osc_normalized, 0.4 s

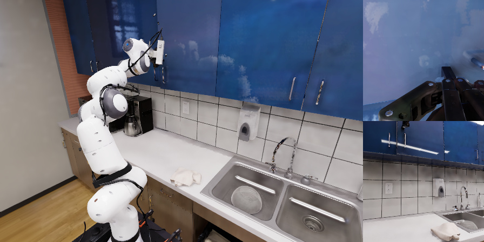R 673 360 769, 95 17 -27, -26 -8 -96, 0. Camera -327 -530 856, 75 55 -37, 59 -81 0

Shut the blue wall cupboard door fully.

[0.073, 0.008, 0.001, 0.004, -0.003, -0.004, 1.00]
